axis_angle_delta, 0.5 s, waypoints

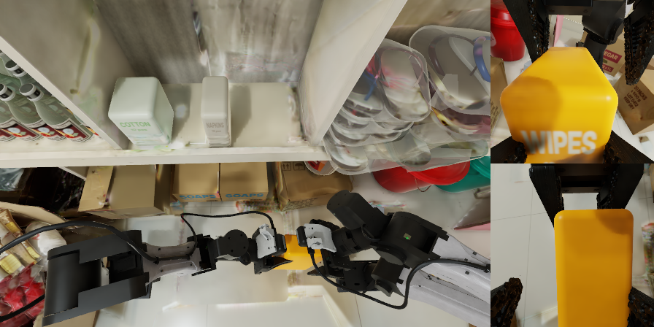R 59 -166 431, -22 56 -80, 96 -1 -28, 86. L 67 -117 402, -6 -96 -28, -96 -2 27, 43. Camera 51 6 1038, 40 -2 -92, -3 -100 1

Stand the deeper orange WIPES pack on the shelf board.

right position: -0.4 -2.8 1.9; rotation: -0.72 0.31 0.62 3.8; gripper: 8.7
left position: -0.2 -0.2 1.5; rotation: -0.91 -0.15 -0.39 2.9; gripper: 0.1
